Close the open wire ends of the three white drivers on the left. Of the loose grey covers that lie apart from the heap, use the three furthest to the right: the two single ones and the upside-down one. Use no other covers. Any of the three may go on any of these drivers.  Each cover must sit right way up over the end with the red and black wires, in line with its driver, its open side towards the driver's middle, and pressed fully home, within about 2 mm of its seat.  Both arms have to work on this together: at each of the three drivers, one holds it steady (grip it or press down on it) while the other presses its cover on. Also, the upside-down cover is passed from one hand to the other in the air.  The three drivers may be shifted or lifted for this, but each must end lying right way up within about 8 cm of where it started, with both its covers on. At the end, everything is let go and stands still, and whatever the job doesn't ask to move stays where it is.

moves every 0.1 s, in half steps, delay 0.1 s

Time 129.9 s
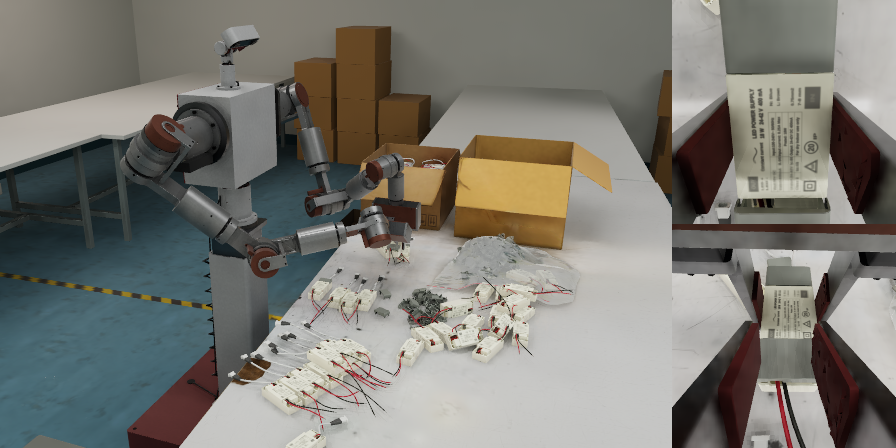C520 R545697736528557577594500466024e448672651 L549707746506598517594501465039e501678784

hold
hold
hold
hold
hold
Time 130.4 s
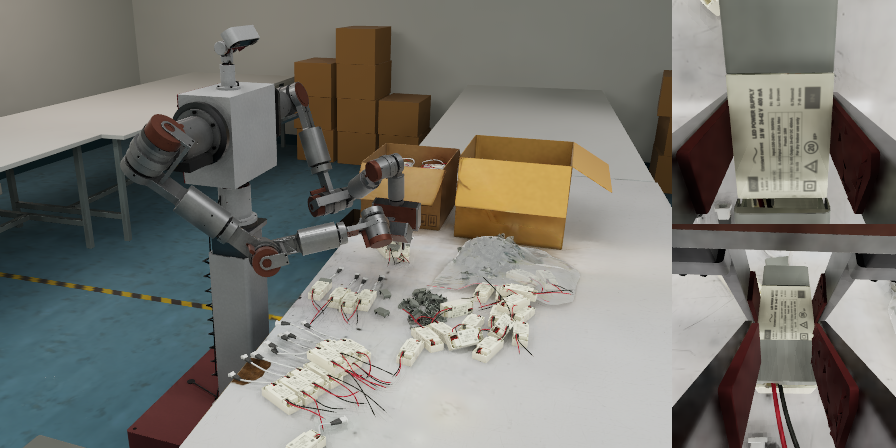C520 R545697736528557577594500466024e449671650 L549707746506598517593501464039e503677786

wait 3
R501502504
R503504509500502500500
R502508510
R501512508e505500485
R501514504e507500478
R501516497
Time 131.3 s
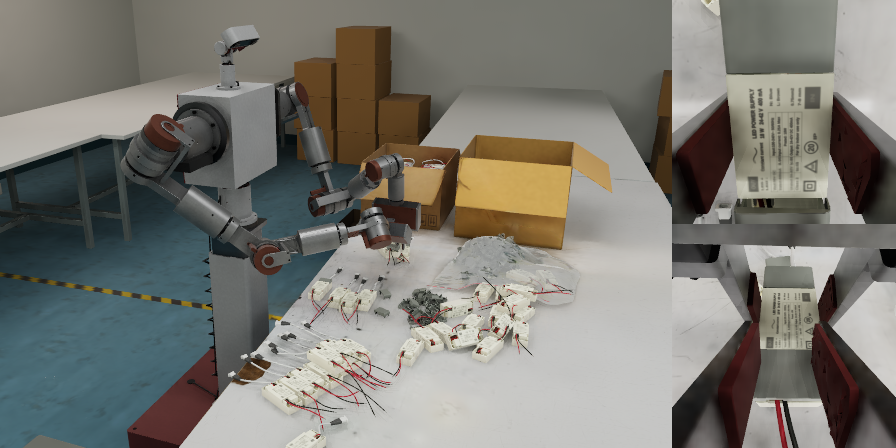C520 R546699738529557577594500465024e449671650 L549707746506598517593501464039e503677786

R499514498
R500508500
R500506500
Re504500488
Re504500488
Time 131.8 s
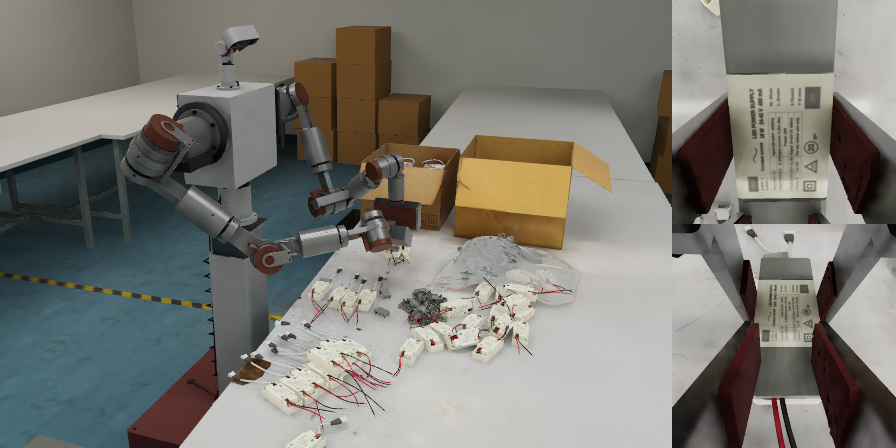C520 R546701738529557577594500465024e449671649 L549707746506598518594501465039e503677786

hold
hold
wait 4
R499492496
R498486494
R492480471501502502531 L492500512500494500490
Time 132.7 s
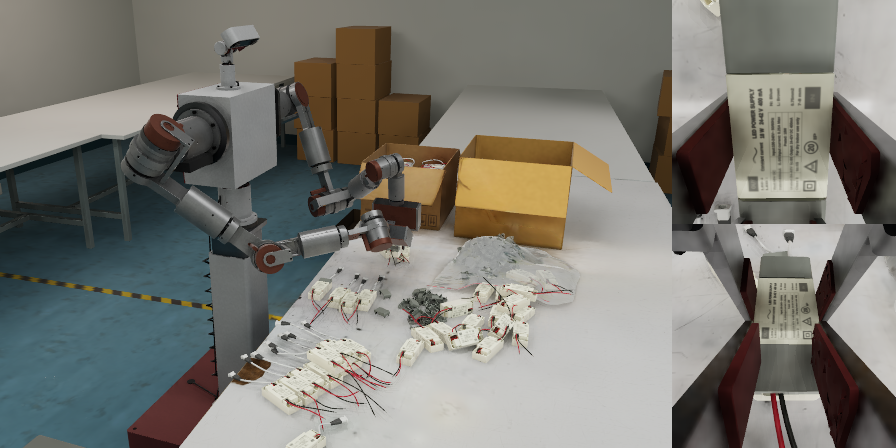C520 R545700737529557577594500465024e449672646 L549707746506598517594501465039e503677787

R485472448499506503531 L481500524500488500490e501510527
R478482417494510502512e481522426 L465502543500468500490e488520532
R472490395491514503500e474526412 L454504562500452500490
R472502384489516504500 L446508569498434501490
R472508383487518505500 L443508570498420501490
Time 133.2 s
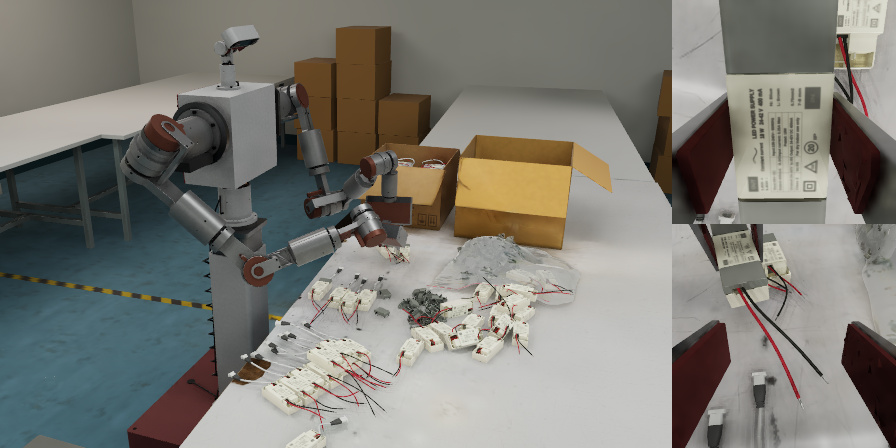C520 R540695718534562571590500457055e445676631 L541707757501598518600500495039e498682791

R471516381488520507500 L441512571500420500490
R474518382489520506500 L441516571500420500490
R474524384488520509500 L445528565499436503490e410520476
R476530383488520509500 L449536559499452503490e407516474
R476538387489518506500 L459544540500472500490
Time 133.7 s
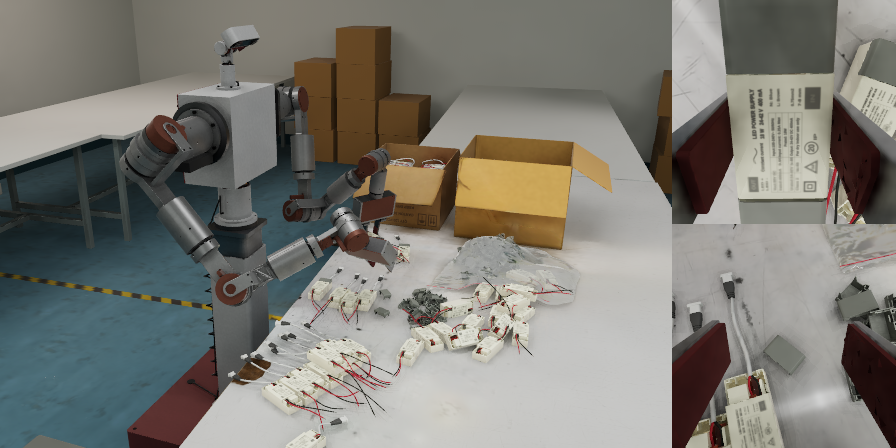C520 R532701683542572555579500439055e433682613 L525713777489598513577501564039e476689788

R474546390492516507500e447516460 L475550524500490500490
R480552405494512507500e448516470 L488544513e454504491
R482558423497508503500 L495534504e465498479
R488546451 L497522499
R492534473 L500510500
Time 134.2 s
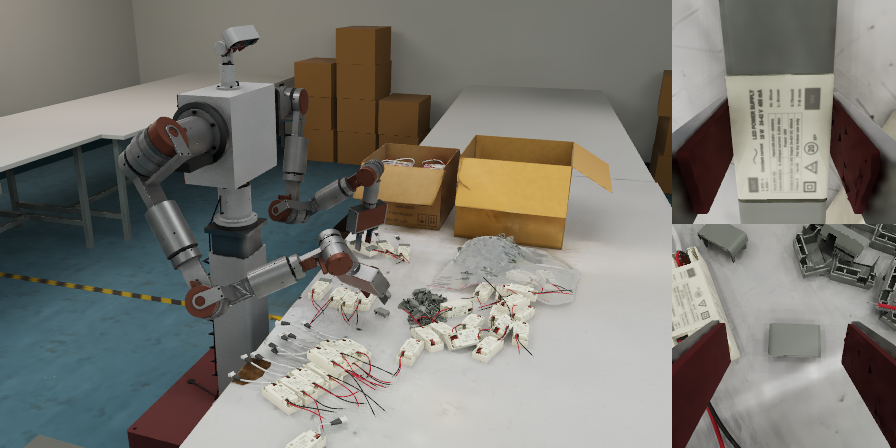C520 R526715659544577547573500432055e422685604 L522722780488599512574500568039e465691787

R498516490
hold
hold
hold
L500502500500500500514
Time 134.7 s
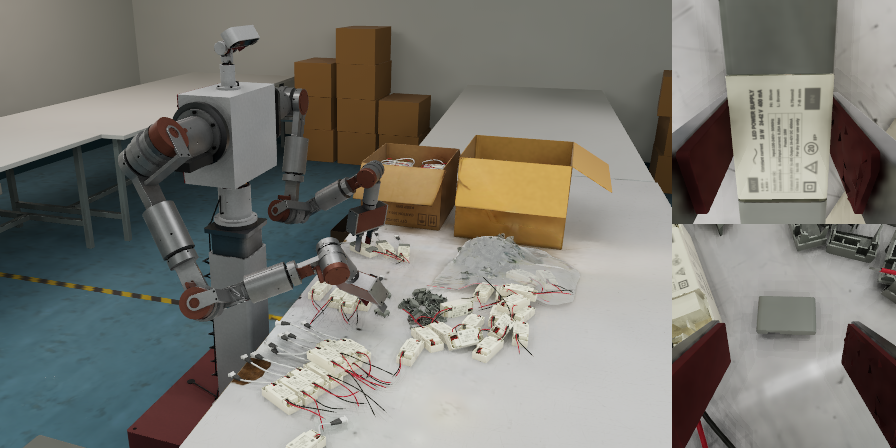C520 R526716659544577547573500432055e419686603 L522723780488599512574500568039e464691787

L500502500500500500507
L500492500
L499484498
L516474492497512497506
L531464486493520494507e531492491
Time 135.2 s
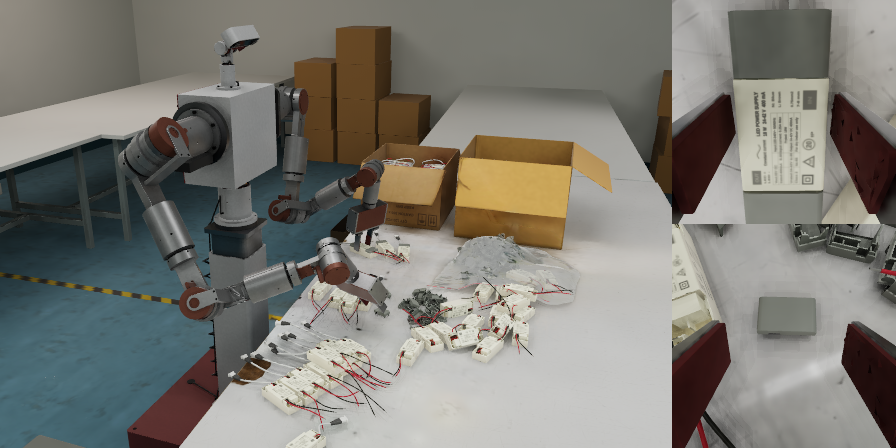C520 R526716659544577547573500432055e419686603 L523720780489599512576501565051e467690788

L555466488488532492500e549494505
L575470489484544491500
L572476505486542492500
L564482519488536492500
L542490523492522495500e540502551
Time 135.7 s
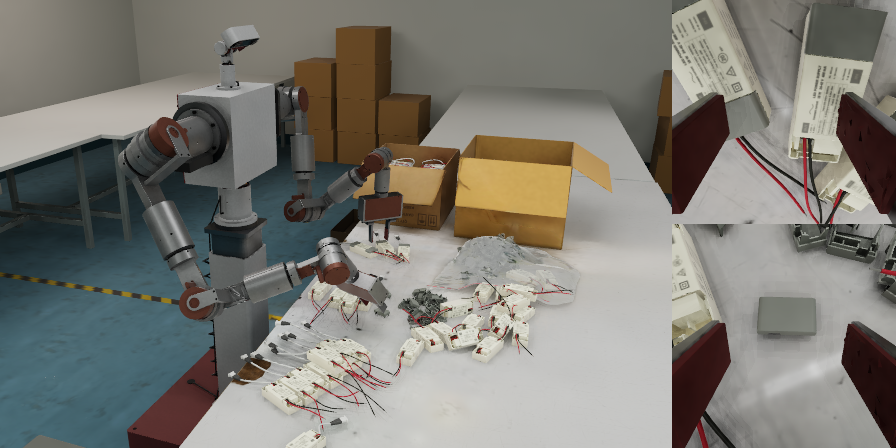C520 R526716659544577547573500432055e419686603 L539713779499600502595501533054e479689792

L520496520496508500500e526502542
L509498512
L503498503
hold
hold
